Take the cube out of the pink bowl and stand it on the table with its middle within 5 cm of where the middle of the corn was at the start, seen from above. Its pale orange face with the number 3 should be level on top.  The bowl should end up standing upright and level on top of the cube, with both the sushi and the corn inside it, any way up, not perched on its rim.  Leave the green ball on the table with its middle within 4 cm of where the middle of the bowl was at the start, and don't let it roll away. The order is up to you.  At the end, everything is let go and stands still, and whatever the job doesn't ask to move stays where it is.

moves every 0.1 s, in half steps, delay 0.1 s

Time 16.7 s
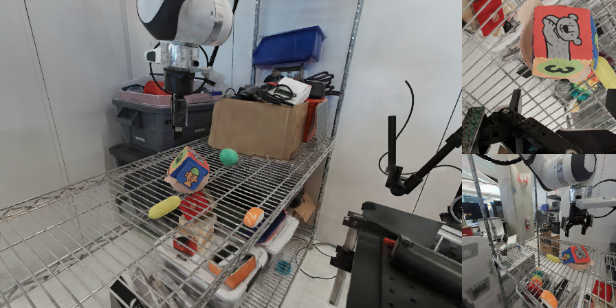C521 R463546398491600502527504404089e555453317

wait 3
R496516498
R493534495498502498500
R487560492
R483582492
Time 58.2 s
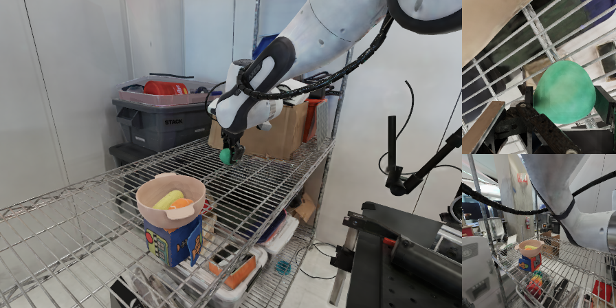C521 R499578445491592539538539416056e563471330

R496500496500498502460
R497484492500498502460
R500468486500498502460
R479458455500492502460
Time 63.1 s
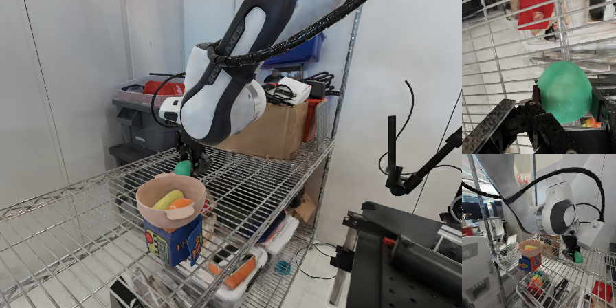C521 R469572399478592533564540435052e553450313

R496528500
R494520499
R492510501
R492504501
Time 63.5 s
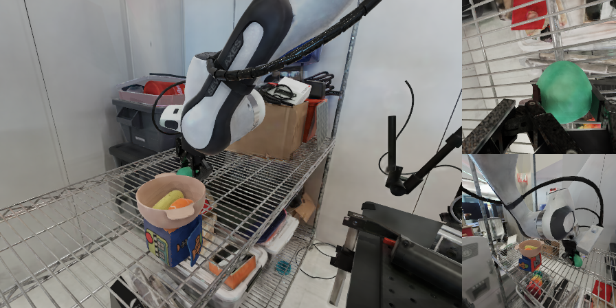C521 R470577399479592533565539434052e553453314

R494500499502500504537
R498500498502500504537
R500498496502500504537
R503500494502500502529
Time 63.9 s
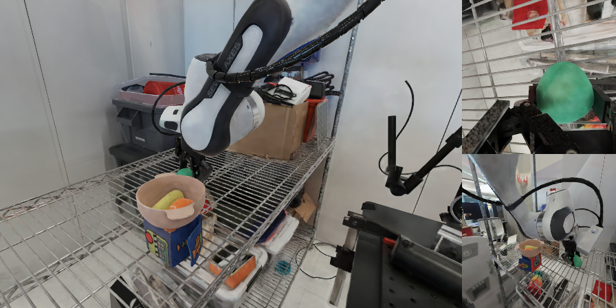C521 R469577399478592533564539434069e552453314

R508484487500498502520
R512468481500498502511
R519436472
R529408461
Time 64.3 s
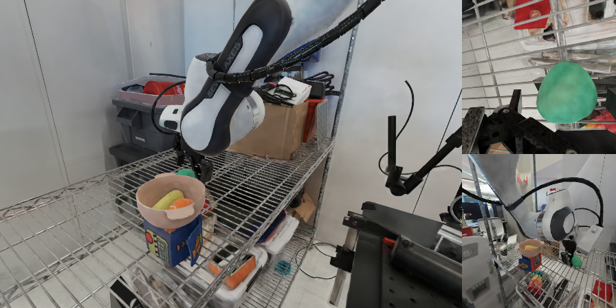C521 R469576399477591534564540435089e553452313

R534374452
R541352444
R545364445
R551384445497498494500
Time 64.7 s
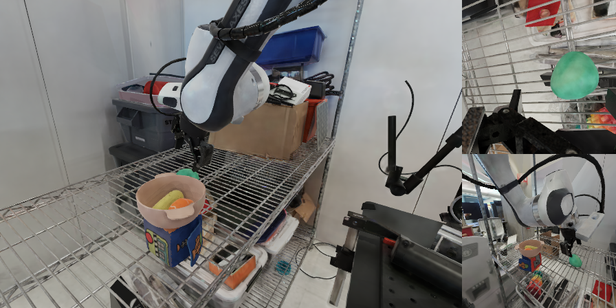C521 R468561398475590535563543435089e555441311

R548426453497498492500
R543462461497498492500
R538486470499498494500
R531496475499496494500
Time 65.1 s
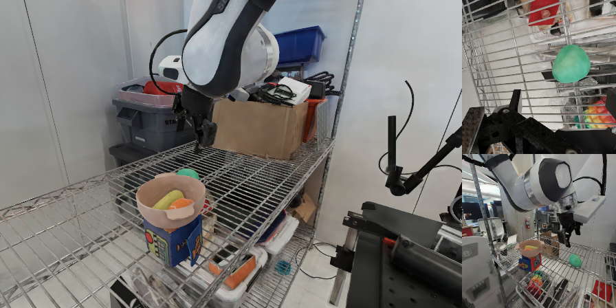C521 R471549394475591534562542434089e559431307

R527496479501496494500
R522492482
R518490484
R514490487
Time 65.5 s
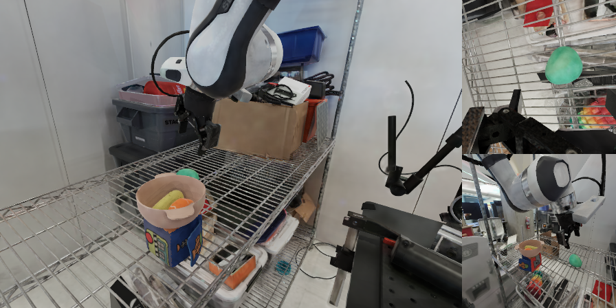C521 R473550393477591533564540435089e560430306

R509494493
R504498496
hold
R498504504
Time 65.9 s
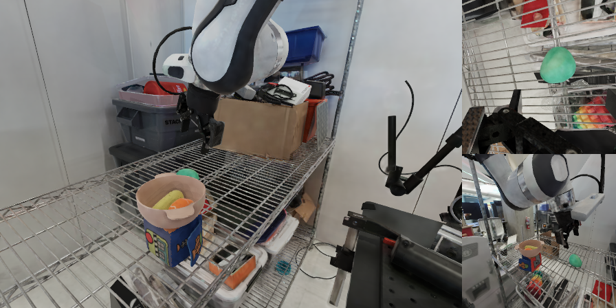C521 R475548391477592533565540435089e561427305

R496504504
R495502506
R493502505
R496502504
R496504504
R496504504
R496504504
R496504504
R496504504
R496504504
R496502504
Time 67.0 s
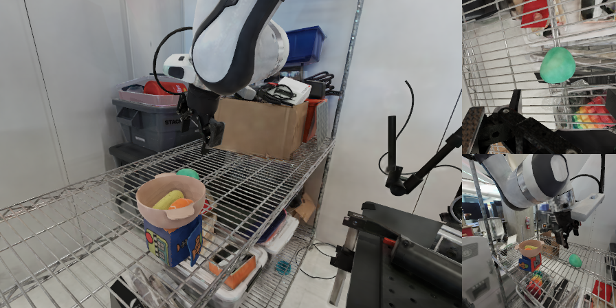C521 R475549391477591533565540435089e561427305

R496502504
R496500504
R498500504
hold
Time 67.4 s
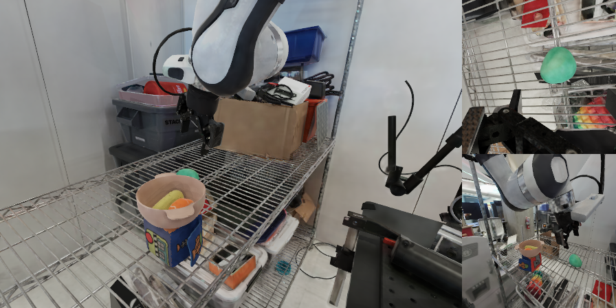C521 R474549391477591534565540435089e561428305

hold
hold
hold
hold
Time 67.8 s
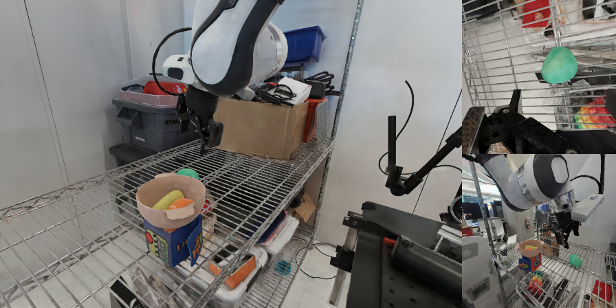C521 R474549391477591534565540435089e560428305

done
